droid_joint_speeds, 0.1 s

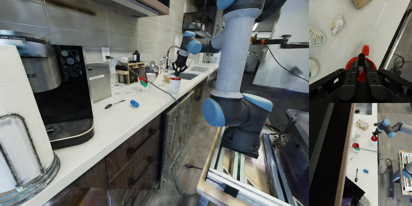R joints -230 -83 108 -133 -85 17, 491 -341 151, 26 -17 -95, -90 -41 -17, 12. Camera 108 650 334, 46 -79 -40, -85 -52 5

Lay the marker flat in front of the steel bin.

[0.00, -0.10, -0.37, 0.55, 0.02, 0.08, 1.00]
